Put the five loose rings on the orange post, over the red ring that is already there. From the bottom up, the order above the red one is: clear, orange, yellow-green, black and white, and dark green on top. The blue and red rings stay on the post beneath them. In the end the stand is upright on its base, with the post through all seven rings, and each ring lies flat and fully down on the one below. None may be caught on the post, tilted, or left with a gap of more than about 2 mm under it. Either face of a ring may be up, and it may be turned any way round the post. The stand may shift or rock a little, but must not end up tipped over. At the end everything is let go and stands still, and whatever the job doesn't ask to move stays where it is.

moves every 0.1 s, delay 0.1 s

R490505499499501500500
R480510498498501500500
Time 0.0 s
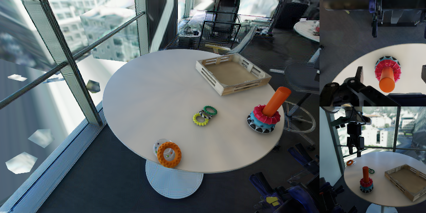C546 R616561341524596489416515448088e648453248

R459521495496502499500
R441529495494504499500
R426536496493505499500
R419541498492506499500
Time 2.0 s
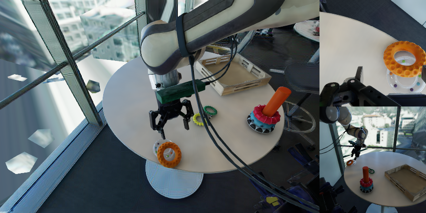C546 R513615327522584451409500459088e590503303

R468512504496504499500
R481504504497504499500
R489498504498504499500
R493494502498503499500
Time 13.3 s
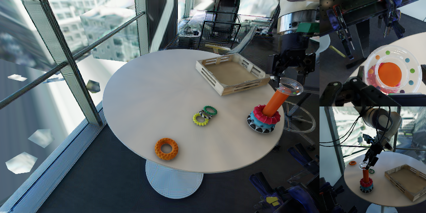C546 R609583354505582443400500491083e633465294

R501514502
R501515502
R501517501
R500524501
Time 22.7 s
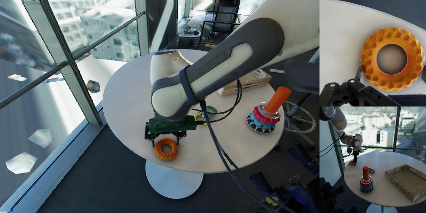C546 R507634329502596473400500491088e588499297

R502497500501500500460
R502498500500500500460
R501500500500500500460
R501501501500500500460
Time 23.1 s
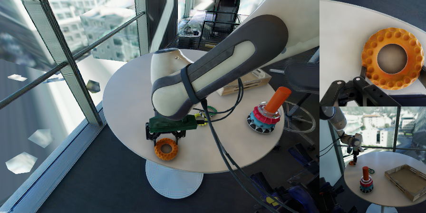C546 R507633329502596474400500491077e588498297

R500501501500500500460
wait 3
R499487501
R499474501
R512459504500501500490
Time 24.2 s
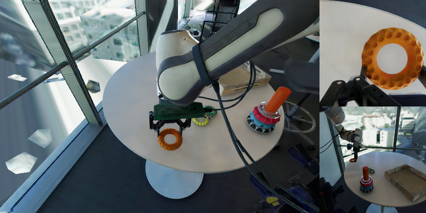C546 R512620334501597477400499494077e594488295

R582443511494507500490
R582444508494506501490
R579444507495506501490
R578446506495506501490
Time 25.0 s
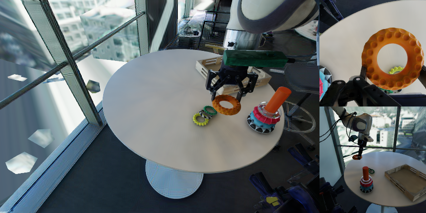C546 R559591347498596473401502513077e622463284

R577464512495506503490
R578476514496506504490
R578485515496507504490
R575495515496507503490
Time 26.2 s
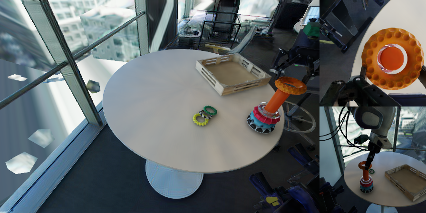C546 R611583360489595470406501535077e639457279

R496498501498497502490
R496498502498497502490
R496498503
R497498505
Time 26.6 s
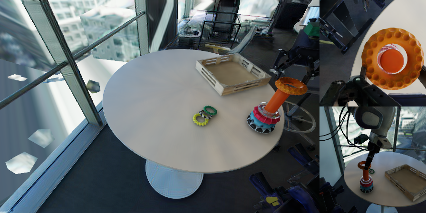C546 R610582359489594468405500532077e638457279

R499500505
R500501504
R500502502
hold
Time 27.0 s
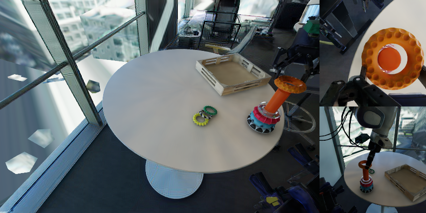C546 R610582360489594467405499532077e638458280

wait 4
R501503499
R500507499
R500510499
R501513499
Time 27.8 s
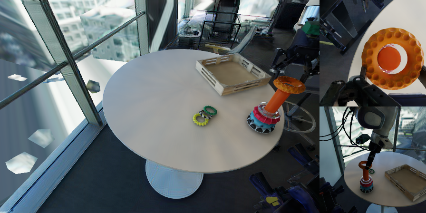C546 R610583360489594467405500532077e638458281

R501515500
R501516501
R500516502
R500516503
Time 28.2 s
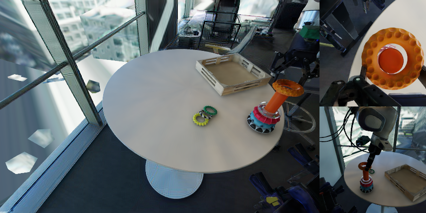C546 R610586359489593465405500532077e637459282

R500519503
R500521502
R501528501
R501534501
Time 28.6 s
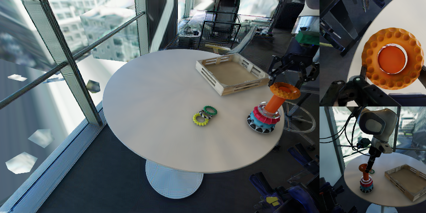C546 R610590360489593465405500532077e636460285

R501538501
R501539501
R501536501
R502531501
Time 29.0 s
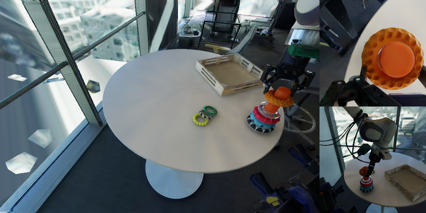C546 R610599360489593465405500532077e634462290

R502525501
R502520501503500500490
R501514501503500500490
R501509501503500500490
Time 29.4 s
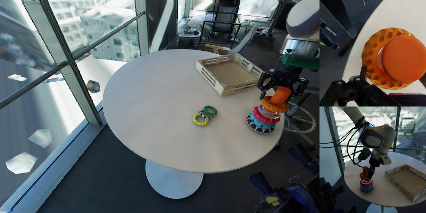C546 R610606360489593465405500532077e633465293

R501505501503500500490
R502503501503500500490
R502503501503500500490
R502503499
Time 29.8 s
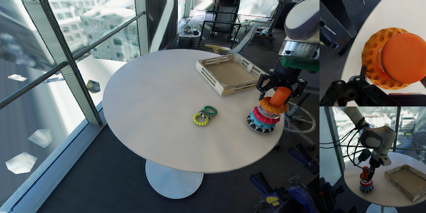C546 R610607360489593466405500532077e633465294

R501502498
hold
R500498499
R500498499
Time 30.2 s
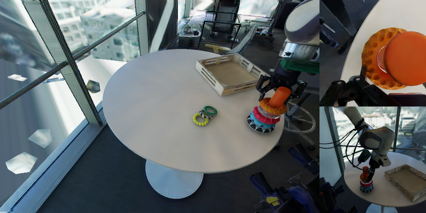C546 R610608360489594467405500532077e633465294

R500498499
R500497499
R500497499
R500498499
R500498499
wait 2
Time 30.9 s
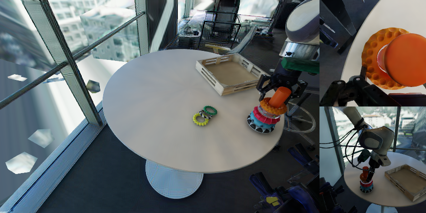C546 R610608360489594467405500532077e633465294

hold
hold
hold
R500500500500500500514
R500500500500500500511
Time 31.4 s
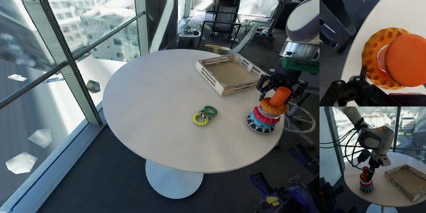C546 R610607360489594467405500532077e633465293

R500500500500500500511
R500500500500500500506
R502497506
R504494513
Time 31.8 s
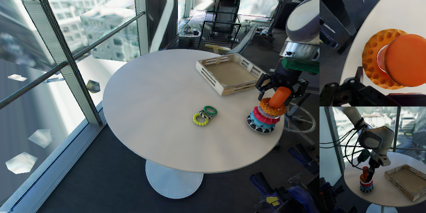C546 R610607360489594467405500532088e633465293

R508490524
R511487534
R506487542499500499500
R501489548499501498500
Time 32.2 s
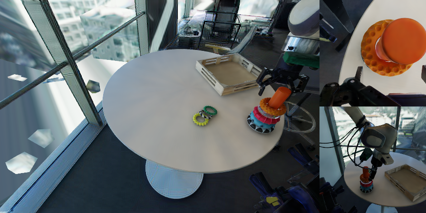C546 R611604365487594470406497533088e634465294

R476500541502505496500
R454510532504508494500
R433519522505512492500
R420523517507514492500
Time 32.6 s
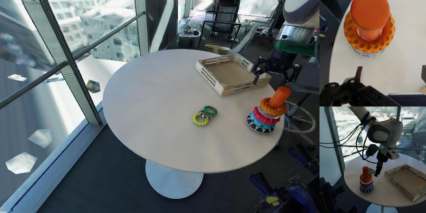C546 R605600376486596474407497537088e632467296

R415525513508515492500
R417526511509516492500
R422530506510516492488
R425534501510516491488
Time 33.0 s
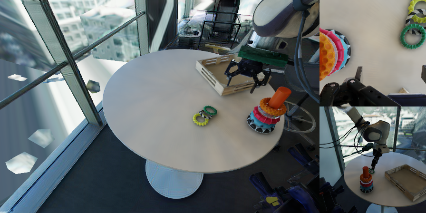C546 R579605377489598485413498549086e622470297

R434542489509514491491
R440547479508513491500
R452549473507511491500
R462549470507510491500
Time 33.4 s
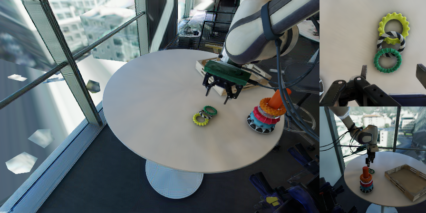C546 R557614370492599493420498560076e611474296

R475541476506508492500
R484533482505507494500
R494522494504504495500
R501514502503503496500
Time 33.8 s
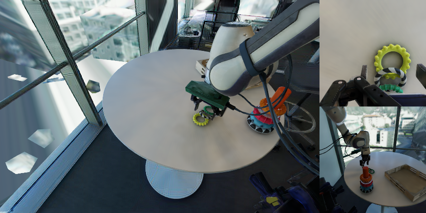C546 R547624360496600497425499566076e602479294

R504509507503502496500
R504507507503501496500
R503507506503501497500
R501507504502501497500
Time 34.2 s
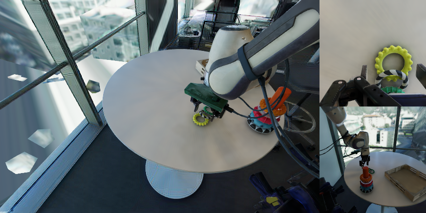C546 R548625360497600498426499567076e601480293

R500507503502501497500
R499506502
R498505503
R498502503
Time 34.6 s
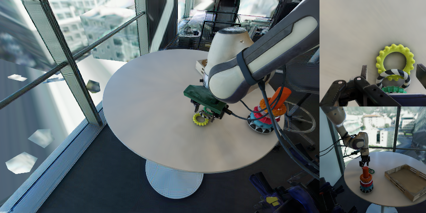C546 R548626360500600500426500568076e600480293

R499500503
R500499503
hold
hold
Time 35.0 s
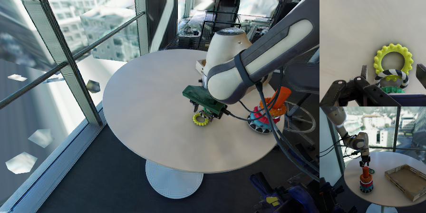C546 R548627361500600501427499568076e599481293

hold
R501500498
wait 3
R501500498
hold
R500503502499504500500
R499506505499509500500
R497509504499509500500
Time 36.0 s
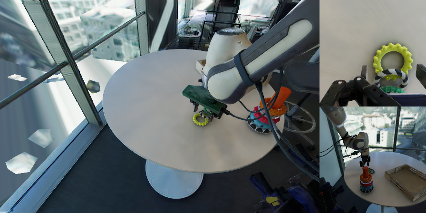C546 R548627362500600501428499569076e599481293

R495511503499507501500
R494512502499504501500
R493512501499503501500
R492512500
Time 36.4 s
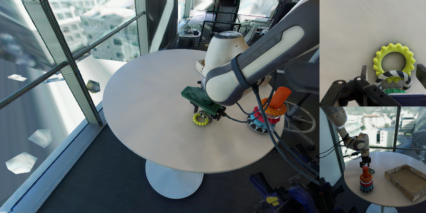C546 R548630362501600500431500572076e598483294

R492513500
R492509500
R492506501500502502500
R492503501501502503500
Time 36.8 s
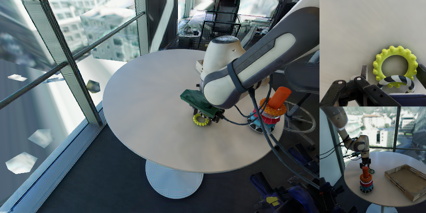C546 R548633362502600500431502572076e597485295

R492501501501502503500
R492501501501502503500
R493501501500502503500
R494501501
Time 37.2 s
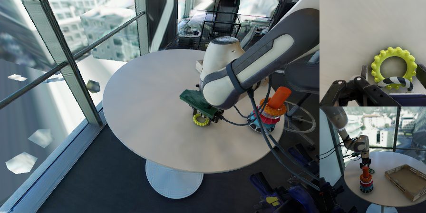C546 R547633362501600500432501573076e596486295

R496501501
R498501501
hold
hold
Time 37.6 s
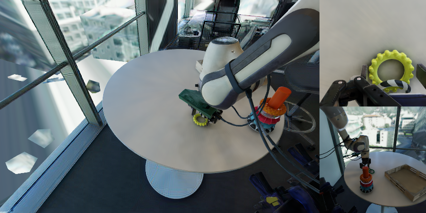C546 R546633362500600500433500574076e596486296

hold
R500499501500499500460
R500499501500499500460
R501499500500499500460
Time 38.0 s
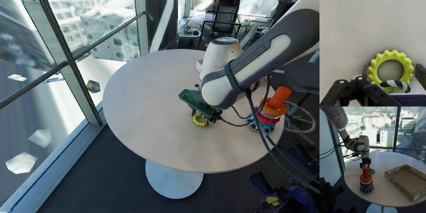C546 R546633362499600500433500574069e596486296

R501499500500500500460
R501499500500500500460
R501499499500500500460
hold
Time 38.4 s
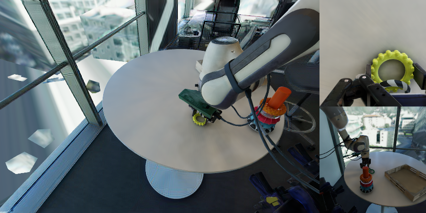C546 R546633362499600500432499574064e596486296

hold
R497495495498500502490
R493490492496500504490
R488486487491500509490
R484481483487500513490
R484470482489500511490
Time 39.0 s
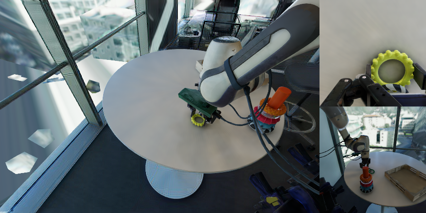C546 R543633360494600496433499574064e598485297

R486459482492500507490
R494449482495499503490
R502443479496499501490
R526438481
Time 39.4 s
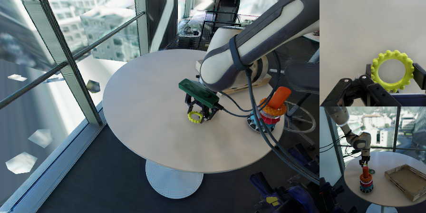C546 R538624358485598490433497574064e604481298

R549436484498501498490
R567435487499501497490
R577434488499500497490
R581434487499500496490
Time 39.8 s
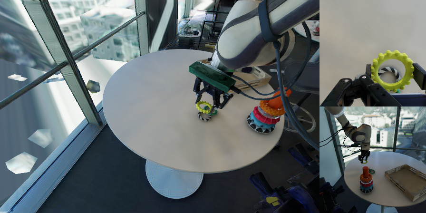C546 R547608358484598489433497574064e613470290

R582435486500500496490
R582439485500500496490
R583443485500499497490
R586453485500499497490
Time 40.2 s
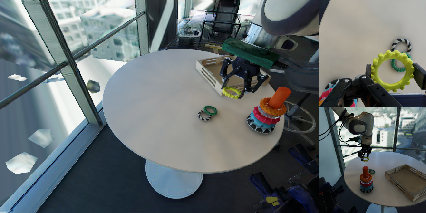C546 R568590359485598490434498575064e627460280

R589462486500500497490
R588480486500500496490
R584494486500500496490
R568502486500500497490
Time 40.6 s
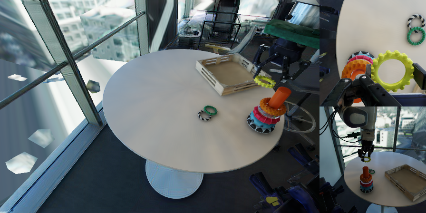C546 R593580360487599491434498575064e639455270

R552505487
R531502490
R517499492
R508498493
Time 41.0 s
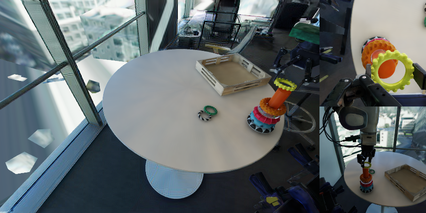C546 R607582358487599490435499576064e643454266

R506497494
R506497495
R506497495
R505497495
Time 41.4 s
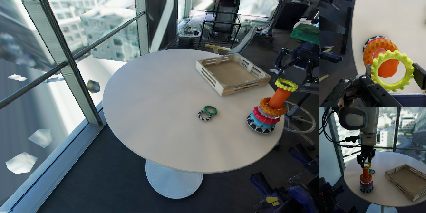C546 R608582357488599490434499575064e643454266

R503497496
R502498498
hold
hold
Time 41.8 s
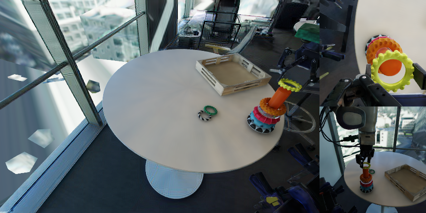C546 R609581356489599491433499574064e644453264

R498502501
R498502501
R499502501
R500501502
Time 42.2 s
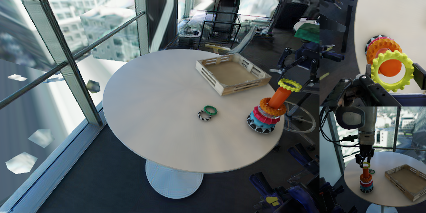C546 R609581356489599491434499575064e645453264

R500501502
R500501502
R500501502
R500501502
R500505502
R499509502
R499512501
R499513500
R497513499
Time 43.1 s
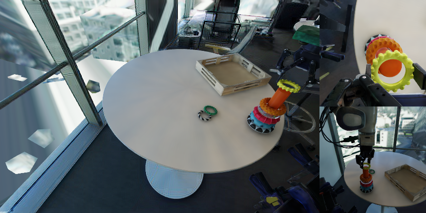C546 R609583356489599491434499575064e644453265

R496512498
R496511497
R495511497
R496511497
